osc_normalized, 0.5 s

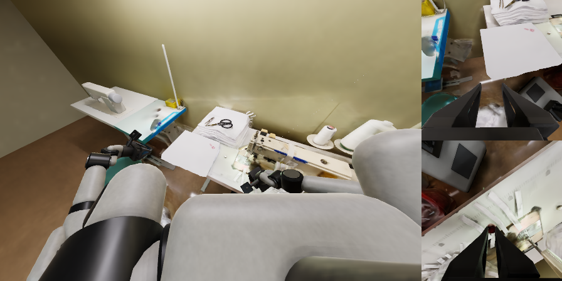R 325 -151 47, 20 14 -97, 84 49 24, 12. L 475 433 148, 58 -44 -68, -61 -79 -1, 39. Base. Camera 63 61 669, 68 2 -74, 0 -100 -2

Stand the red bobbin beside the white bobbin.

[0.304, 0.250, 0.027, -0.023, -0.027, 0.039, 1.00, 0.000, 0.000, 0.000, 0.000, 0.000, 0.000, 0.12, 0.000, 0.000, 0.000]
